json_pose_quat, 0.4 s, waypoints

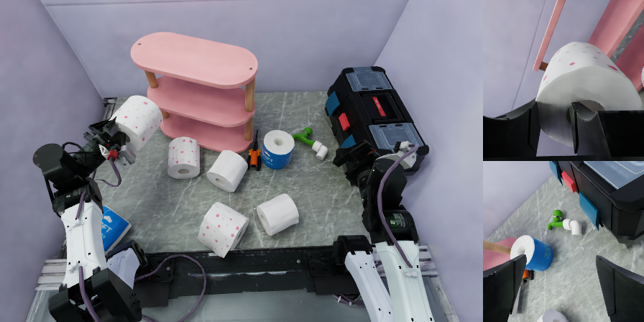R 239 -324 227, 92 -23 -30, -37 -78 -51, 87. L 314 308 323, 80 -60 6, -22 -38 -90, 30. Camera -155 12 860, 53 -3 -85, -4 -100 1
{"right": {"position": [0.239, -0.324, 0.227], "rotation": [0.094, -0.740, 0.321, -0.583], "gripper": 0.087}, "left": {"position": [0.314, 0.308, 0.323], "rotation": [0.172, -0.436, 0.529, -0.707], "gripper": 0.030}}

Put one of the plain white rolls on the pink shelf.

{"left": {"position": [0.372, 0.304, 0.308], "rotation": [0.234, -0.357, 0.572, -0.701], "gripper": 0.000}}
